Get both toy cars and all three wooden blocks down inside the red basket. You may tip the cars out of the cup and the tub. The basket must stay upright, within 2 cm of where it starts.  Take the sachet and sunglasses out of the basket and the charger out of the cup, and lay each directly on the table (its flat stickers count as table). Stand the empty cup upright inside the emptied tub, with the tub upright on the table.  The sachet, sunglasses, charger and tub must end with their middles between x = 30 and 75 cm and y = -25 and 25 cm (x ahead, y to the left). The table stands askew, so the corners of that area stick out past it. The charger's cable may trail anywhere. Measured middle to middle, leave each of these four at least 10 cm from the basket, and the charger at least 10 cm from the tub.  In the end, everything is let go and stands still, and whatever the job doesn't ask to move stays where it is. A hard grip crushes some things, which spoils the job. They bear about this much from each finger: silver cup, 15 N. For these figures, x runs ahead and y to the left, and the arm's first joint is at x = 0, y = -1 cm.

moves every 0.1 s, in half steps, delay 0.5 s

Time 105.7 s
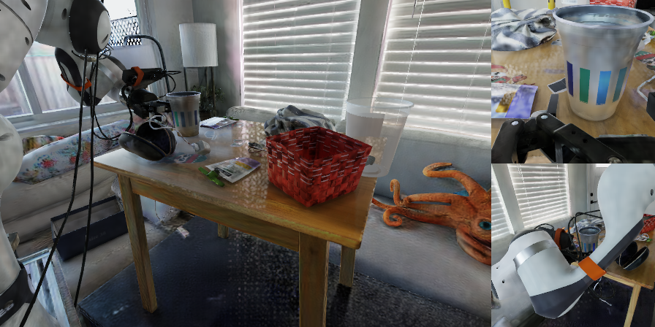C524 R443543445581523445444500417088e406480380

R498502504
R498502504
R498502504
R498502504
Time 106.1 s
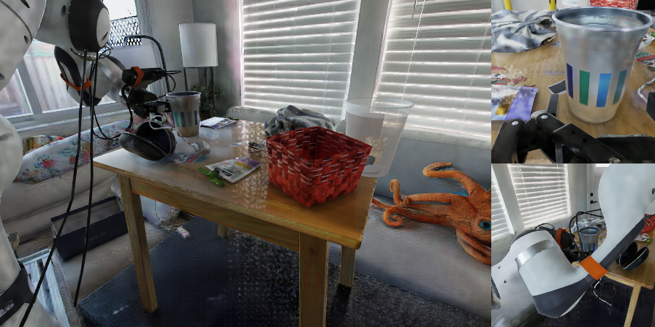C524 R443543445581522446444500417088e407479379

R498502504
R498502504
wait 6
R500496498
R500496496
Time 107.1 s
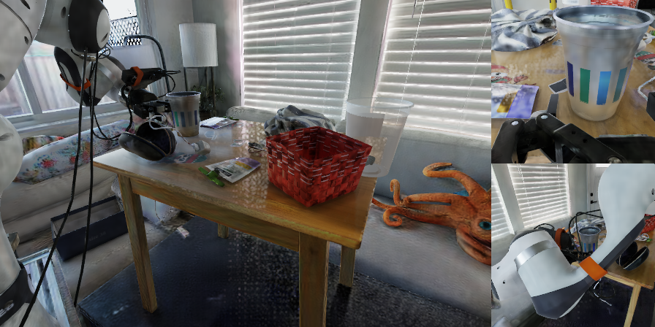C524 R443543445581523446445500417088e406479380

R521502482
R538508469
R540508469
R547510463
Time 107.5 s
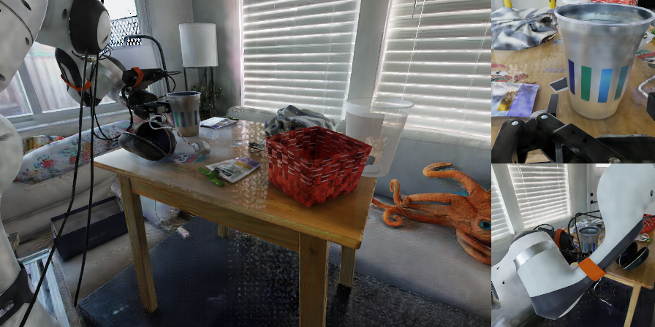C524 R443543446581523446444500417088e407480380

R547508463
R543506465504494500500
R532502470506494500500
R526500472506494500500
R524500474506494500500
R522500474506496502500
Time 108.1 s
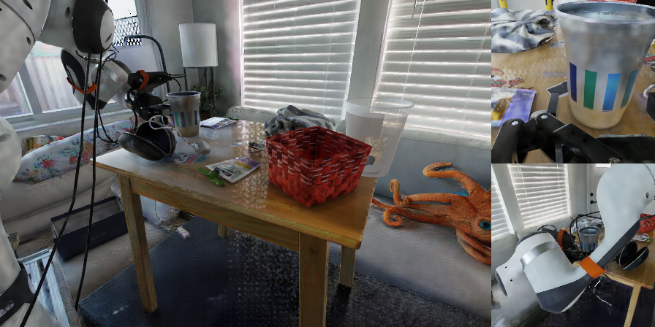C524 R448545443580521444443498418088e409480380

R524502474504496502500
R524502474504496502500
R524504474506496502500
R520504475506496502500
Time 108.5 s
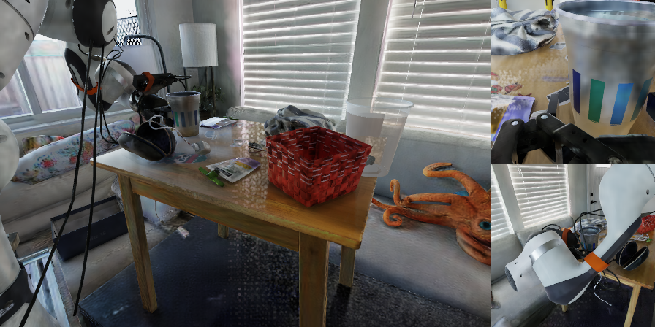C524 R452546440580520444443499418088e411477378

R516502479506496502500
R509500483506496502500
R505500484506496502495
R505500486506496502495
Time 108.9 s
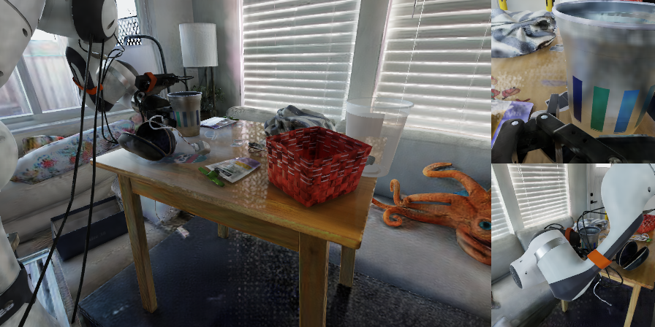C524 R455546438580520444443498418088e412475377

R505502486506496502500
R503500486
R501502486
R497504488
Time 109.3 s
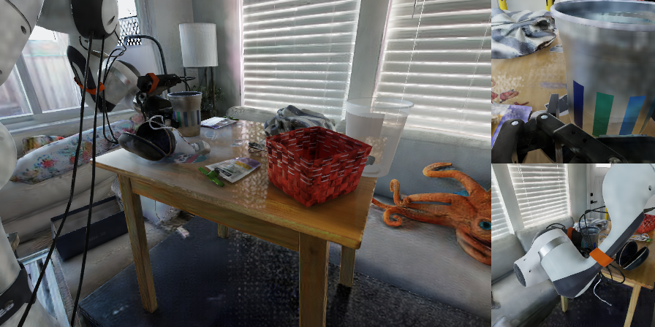C524 R457546437580520444443498418088e413474376

R495506492
R494508496
R496506500
R498504502
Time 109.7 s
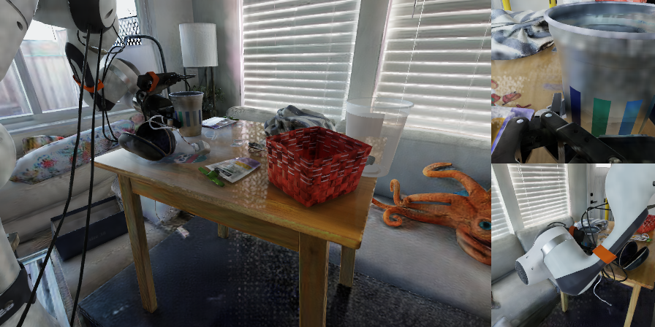C524 R458546437581522446445500417083e414472374

R498502504
R498502504
R498502504
R500502504
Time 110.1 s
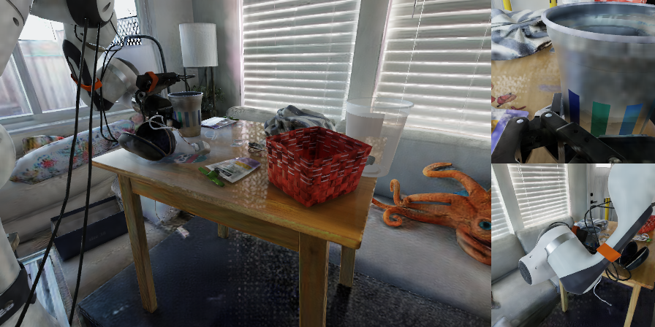C524 R457546435582522447445500416083e414470373

hold
hold
hold
hold
